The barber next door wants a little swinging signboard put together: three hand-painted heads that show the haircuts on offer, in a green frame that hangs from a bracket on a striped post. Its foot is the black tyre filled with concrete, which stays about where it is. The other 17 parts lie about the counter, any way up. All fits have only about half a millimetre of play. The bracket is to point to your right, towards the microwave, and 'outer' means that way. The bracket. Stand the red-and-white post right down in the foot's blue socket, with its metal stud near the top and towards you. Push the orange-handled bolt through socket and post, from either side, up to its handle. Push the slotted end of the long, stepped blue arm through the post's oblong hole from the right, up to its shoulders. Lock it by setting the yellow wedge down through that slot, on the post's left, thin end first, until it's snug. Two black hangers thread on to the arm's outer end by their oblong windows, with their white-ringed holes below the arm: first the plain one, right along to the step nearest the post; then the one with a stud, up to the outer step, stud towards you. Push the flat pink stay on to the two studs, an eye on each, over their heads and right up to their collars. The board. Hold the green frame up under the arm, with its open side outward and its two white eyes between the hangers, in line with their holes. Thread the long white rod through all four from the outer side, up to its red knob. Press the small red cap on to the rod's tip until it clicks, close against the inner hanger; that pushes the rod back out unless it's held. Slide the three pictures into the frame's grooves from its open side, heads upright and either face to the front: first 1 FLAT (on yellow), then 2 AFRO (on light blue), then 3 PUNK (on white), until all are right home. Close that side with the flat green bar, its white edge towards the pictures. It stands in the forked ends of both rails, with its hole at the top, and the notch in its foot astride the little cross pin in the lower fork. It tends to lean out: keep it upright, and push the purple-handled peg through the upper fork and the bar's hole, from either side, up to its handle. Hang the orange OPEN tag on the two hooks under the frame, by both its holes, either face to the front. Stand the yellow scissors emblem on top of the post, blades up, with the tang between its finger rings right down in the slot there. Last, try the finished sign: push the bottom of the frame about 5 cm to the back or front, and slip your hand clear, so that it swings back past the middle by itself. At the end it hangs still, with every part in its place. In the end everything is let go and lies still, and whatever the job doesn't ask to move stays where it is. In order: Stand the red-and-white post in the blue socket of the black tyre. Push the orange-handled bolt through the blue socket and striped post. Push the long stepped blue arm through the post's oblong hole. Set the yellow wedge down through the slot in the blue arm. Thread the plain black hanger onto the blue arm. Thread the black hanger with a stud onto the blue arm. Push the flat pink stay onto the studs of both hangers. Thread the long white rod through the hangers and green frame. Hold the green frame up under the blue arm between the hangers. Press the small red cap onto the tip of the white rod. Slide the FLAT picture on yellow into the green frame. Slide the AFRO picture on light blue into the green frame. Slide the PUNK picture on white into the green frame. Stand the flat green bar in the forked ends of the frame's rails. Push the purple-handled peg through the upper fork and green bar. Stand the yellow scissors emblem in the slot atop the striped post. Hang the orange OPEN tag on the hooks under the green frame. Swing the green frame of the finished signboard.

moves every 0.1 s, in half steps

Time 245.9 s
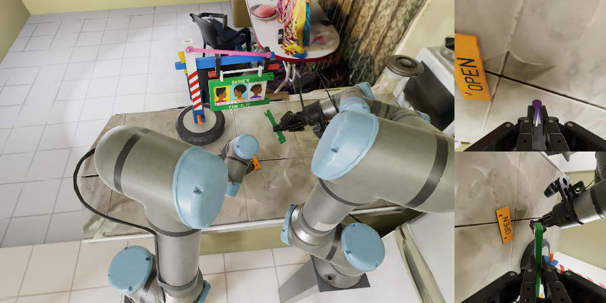C556 R537693404418558501443420481008 L490727399475587543414500450014

R524502511431530511492 L527430520504504488490
R523500516430530510492 L541434530507508481490
R521498532430530510492 L563430550510514475490
R519496540430528510492 L574422559513516468490
R518492557430526510492 L587416568514516462490
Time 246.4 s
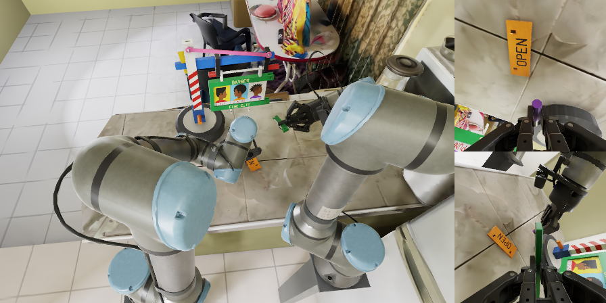C556 R542693409413548491453422540008 L501711406492587549411517457014

R516490566429526508492 L587416568514516462490
R514486584429526508492 L590414568514516462490
R512486595428524506492 L588412569515518464490
R510482615428524506492 L589412566514518462490
R510482625428522506492 L589416566512518464490
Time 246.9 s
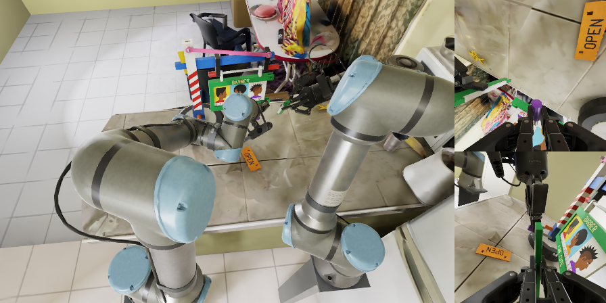C556 R546689431407535485471461587008 L524688423528576558417550474014

R506482627437520505492 L581424562511516466490
R506484623444516505492 L576430558511514469490
R500486603456512505492 L558446548508512476490
R499490587464508504492 L546456542506510480490
R482494552478504503492 L523476540504506488490
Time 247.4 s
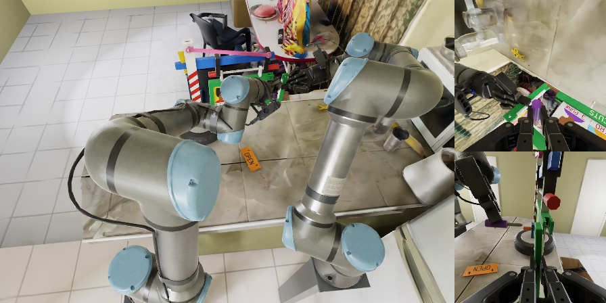C556 R547686456405525484482496598008 L538674435550564559428568487014

R469496530486504500492 L510488541503502493490
R472498509494502499492 L500500529
R489498505 L499504513
L498506501
L498506501
L498506501
L498506501
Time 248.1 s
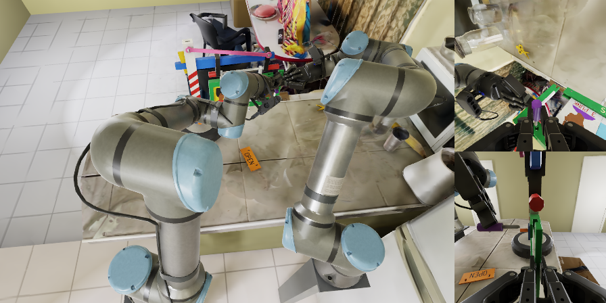C556 R544686458405525484483500599008 L539673439551562559429569488014

L498504501
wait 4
R494500499
R489500498
R486502497
R489502498
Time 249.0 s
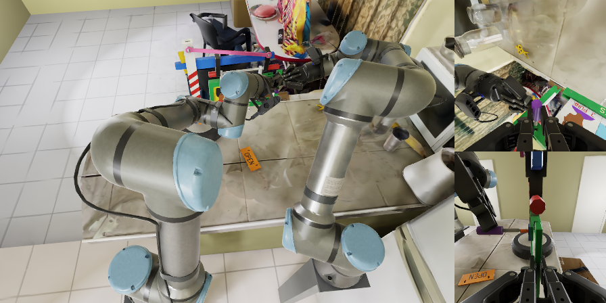C556 R542685458405525483483500599008 L539673439551563559429569488014

R493502500
R493500500
R493500500
R492500498
R492502498
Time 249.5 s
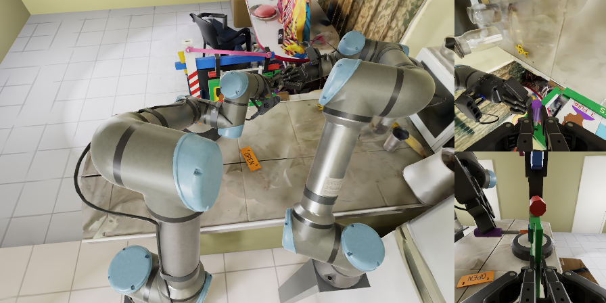C556 R540685457405525483483500599008 L539673439551563559429569488014

R492502498
R494502499
R496500501
R496500501
R494500499
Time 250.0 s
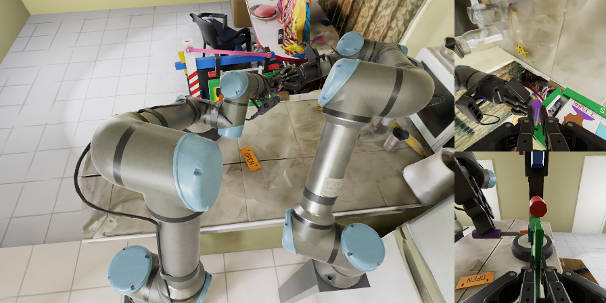C556 R539685457405525483483500599008 L539673439551563559429569488014

R494502499
R494502499
R496502501
R494500499
R494500499
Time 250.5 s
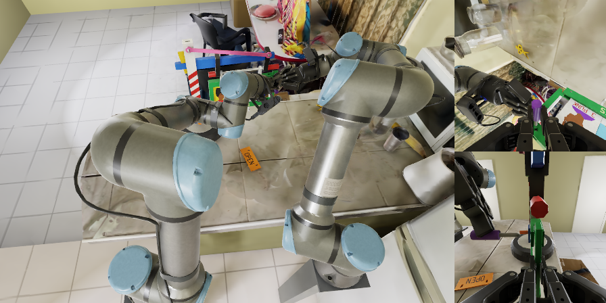C556 R538685457405525483483500599008 L539673439551563559429569488014

R494500499
R496500501
hold
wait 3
R494502499
R490502499501502502492
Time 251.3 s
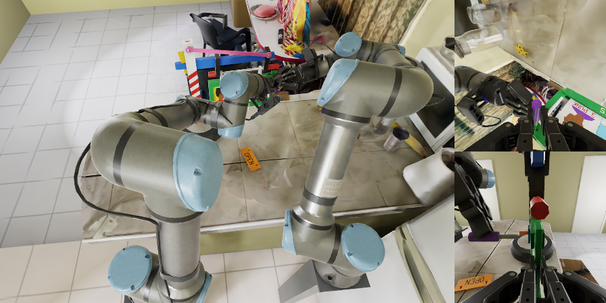C556 R537685457405525484483500599008 L539673439551563559429569488014

R487500499
R492500498
R492500498
R492502498
R490500499
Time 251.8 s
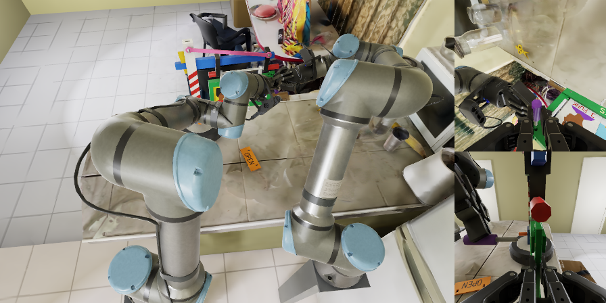C556 R535685457404524484484499599008 L539673439551563559429569488014

R492502498
R494500499
R497504499
R500504500
R500506500
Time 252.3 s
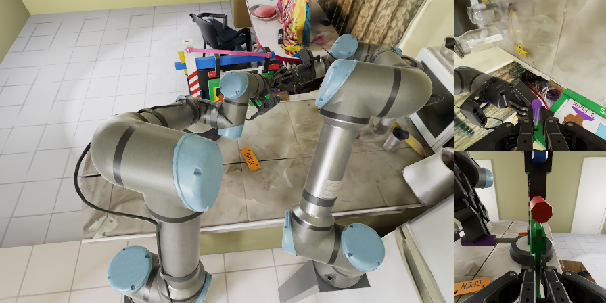C556 R534686456404524485484499599008 L539673439551563559429569488014

R500508500
R500508500
R500508500
R500510500
R500510500
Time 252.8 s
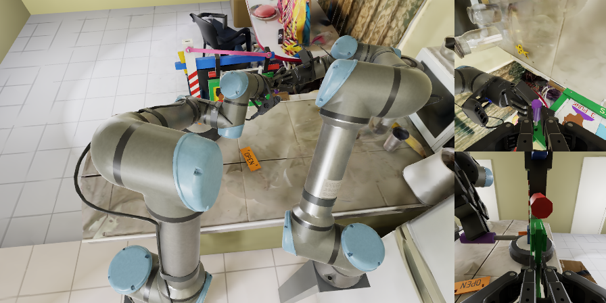C556 R534687456404525485484499599008 L539673439551563559429569488014

R500508500
R500508500
R500508500
R500508500
R500506500
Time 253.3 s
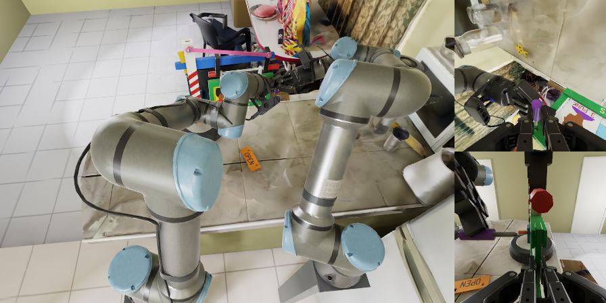C556 R534688456404525485484499599008 L539673439551563559429569488014

R500504500
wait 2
L499500506
L498500511
L498500516
L499498513
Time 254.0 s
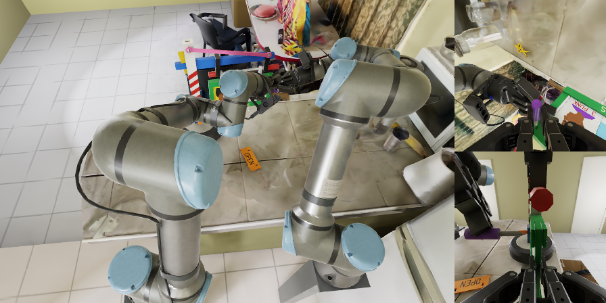C556 R534688456404524485484499599008 L539673440551563559429569487014

L500500512
L499498510502498499490
L499500510
L498498511
L499500510
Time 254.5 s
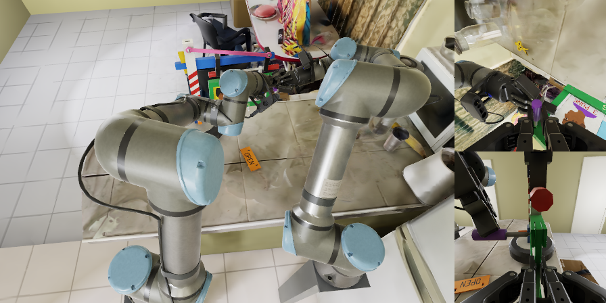C556 R534688456404524485484499599008 L538674443550562560429570487014

L499496510
L500498507
L499498506
L501498504
L499498506
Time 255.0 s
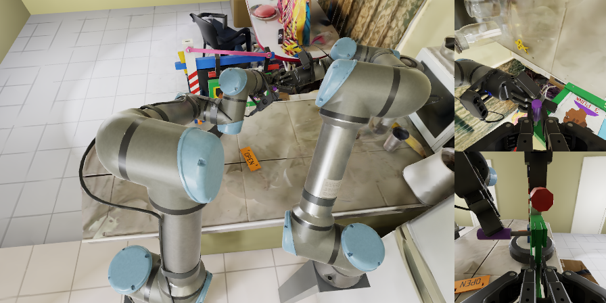C556 R534688456404524485484499599008 L538673444550562560429570487014

L500498507
L500498507
L500498507
L499498506
L499498506
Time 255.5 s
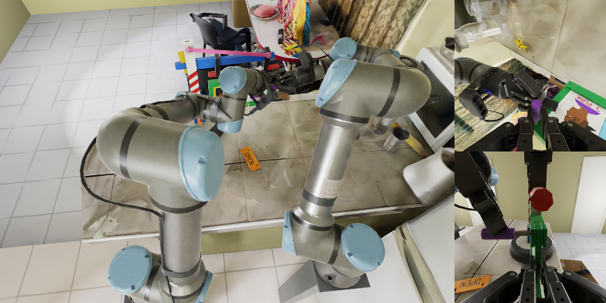C556 R534688456404524485484499599008 L538673445550562560429570487014

L499498506
L500498507
L500500507
L501500504
hold
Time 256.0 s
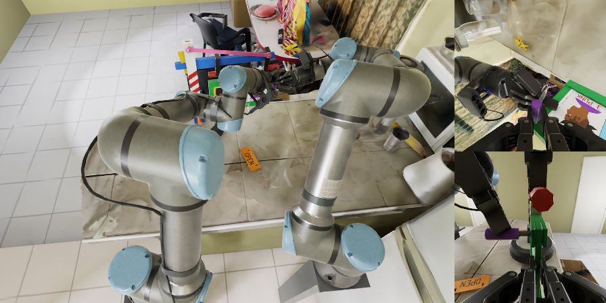C556 R534688456404524484484499599008 L538673446550562560429570487014

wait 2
L499498503
L499498506
L498500508
L498500508
L500500507
L499500506
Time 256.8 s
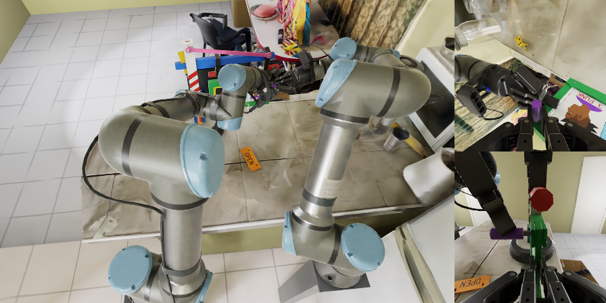C556 R534688456404524484484499599008 L538673448550562560429570487014

L499500506
L498500504
L499500506
L499500506
L499500506
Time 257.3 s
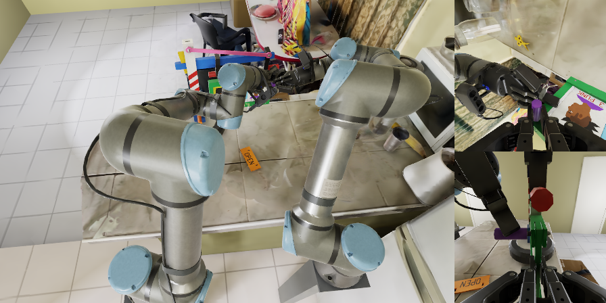C556 R534688456404524484484499599008 L537673449550562560429570487014

L499500506
L499500506
L499500506
L499500506
hold
